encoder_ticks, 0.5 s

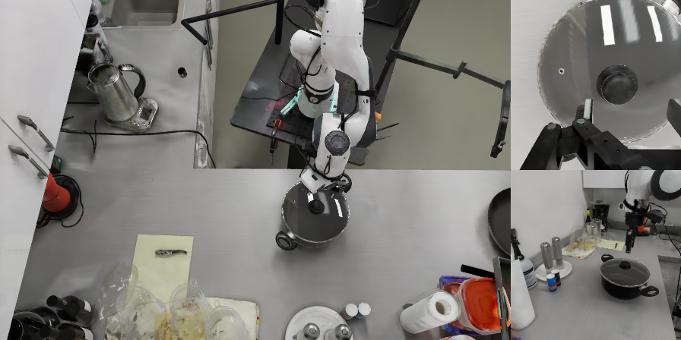R joints 6 -1 11 -138 -1 137 4, 465 144 227, -1 1 -100, -24 97 1, 72. Camera 1078 138 1518, -43 -16 -89, -35 94 0
2115,2032,2173,478,2035,3607,2091,72

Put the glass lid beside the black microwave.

2115,2040,2173,485,2026,3613,2091,72
